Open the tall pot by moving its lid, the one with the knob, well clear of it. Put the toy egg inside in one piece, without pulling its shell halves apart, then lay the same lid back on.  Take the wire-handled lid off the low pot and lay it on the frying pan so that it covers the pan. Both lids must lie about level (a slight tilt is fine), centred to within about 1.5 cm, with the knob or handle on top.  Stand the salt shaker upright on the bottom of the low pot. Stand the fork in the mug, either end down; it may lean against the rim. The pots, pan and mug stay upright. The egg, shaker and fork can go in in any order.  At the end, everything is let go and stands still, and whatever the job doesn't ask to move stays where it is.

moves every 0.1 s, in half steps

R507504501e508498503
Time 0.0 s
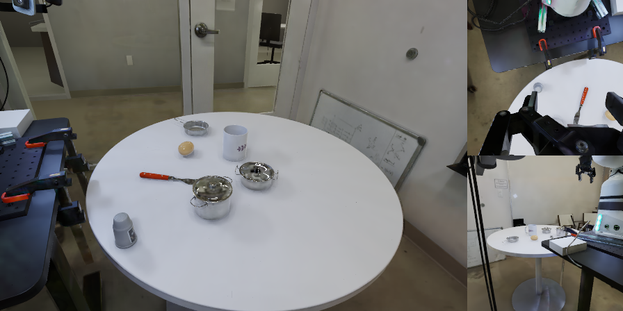C531 R435509349472596502481492598088e339413338

R529514504498498496500e527490509
R561530510498494492500e558480518
R599552516496490488500e596472531
R630576523496486488500e637466542
R656602530496482487500e676468553
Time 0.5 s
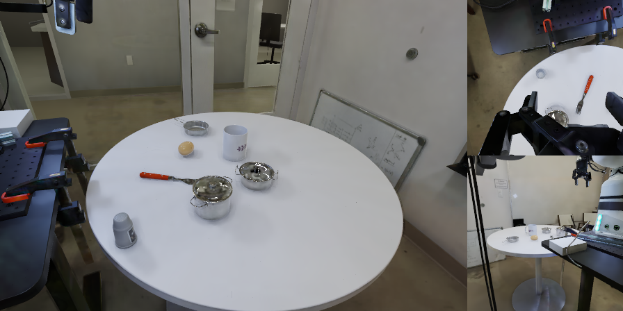C531 R448516351479598499476496597088e349410341

R671628538496478487500e706480561
R674654545498474487500e726498564
R670674550501474488500e735520564
R658688553503474487500e734542558
R642694557505474487500e722564551
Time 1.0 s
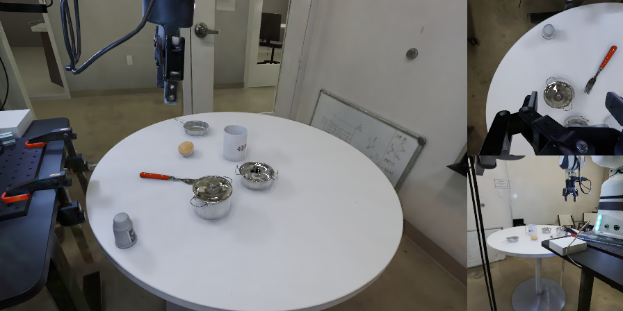C531 R476544360491599495461501592088e384411351

R621692559507476488500e702580543
R600678558510478488500e676586536
R579656550510480488500e646586528
R562624540508484489500e610574519
R545582527507490492500e572554511
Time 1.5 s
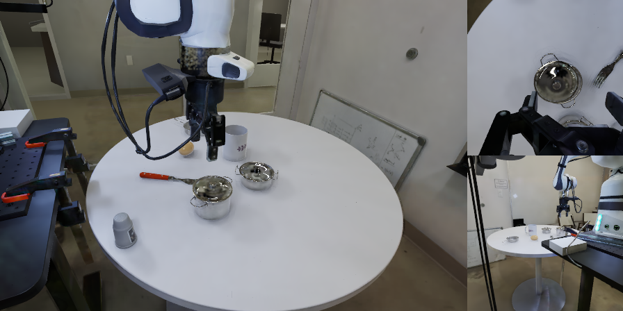C531 R489575369497600497450501586088e412424357

R533540517506494495500e539530503
R525510510506498495500
R521494505504498496500
R515490504504498496500
R511492504
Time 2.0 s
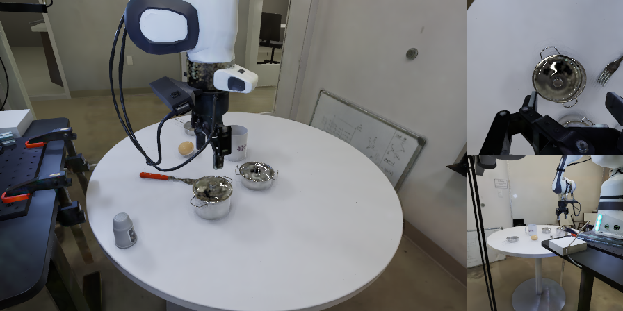C531 R492579370499600498449501586088e417427358

R508494503
R505494502
R503496501
R501496502
R499496503
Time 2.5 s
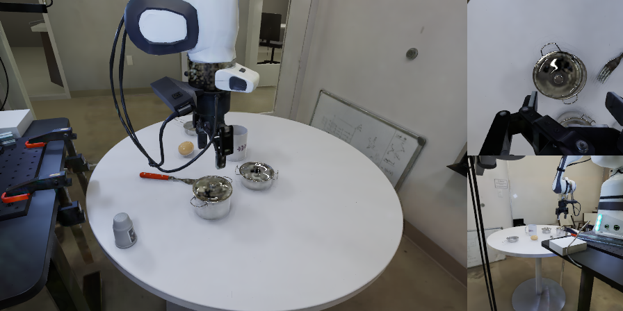C531 R493579370500600500448500585088e417427358

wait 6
R496500497
R496500497
R496500497
R496500497
R496500497
R496500497
R496500497
hold
hold
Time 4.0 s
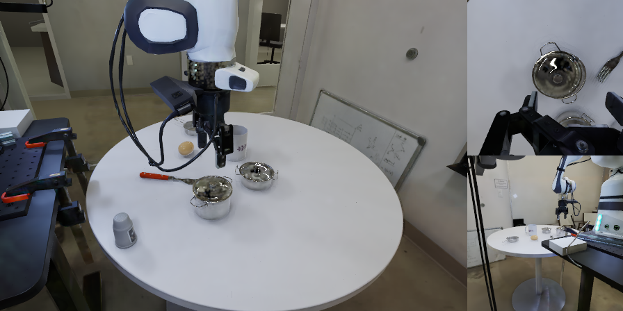C531 R492579371500600500448500585088e417427358

hold
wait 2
R504522496500500500460
R509546491500500500460
R512568488500500500460
R517586489500500500461
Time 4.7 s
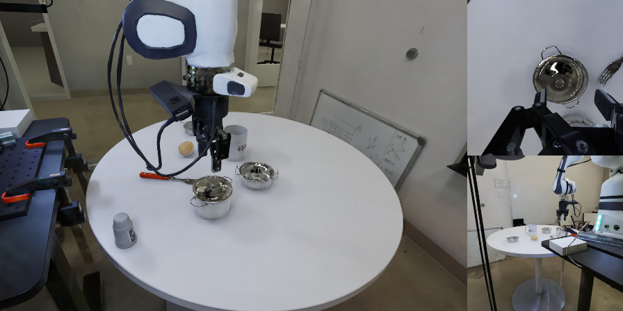C531 R491582369499600500448500586060e419429357

R520592495499500498471
R522590500499500498481
R524566504499500498490
R527546505
R527528505
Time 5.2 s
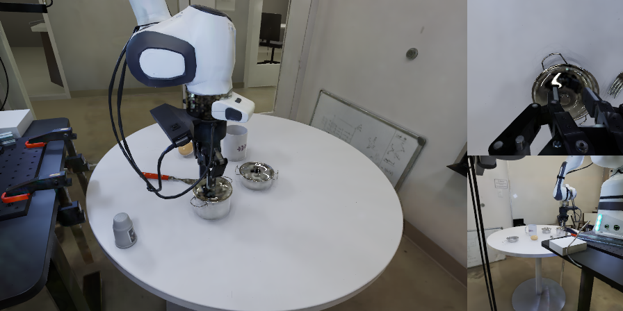C531 R491592368498600500449499586036e425435358

R524518504
R521516503
R520516504
R517516503
R513514503
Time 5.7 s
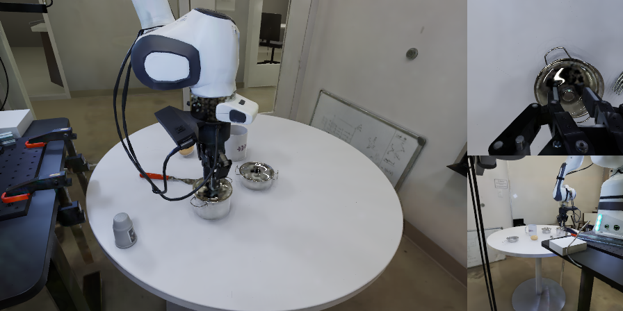C531 R494593369499600500449500586036e426437358

R505510502499500498464
R503506501500500500464
R496504502500498500466
R492506502501498502476
R490506503501500502485
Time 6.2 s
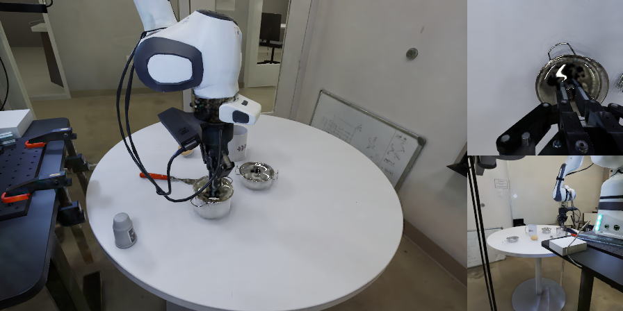C531 R495593368501600500449501586016e427437359

R490506503501500502485
R485476501501500502485
R478446500
R476434528501494502490
R471426554501488502490
R467440579499482503490
R463460592499480503490
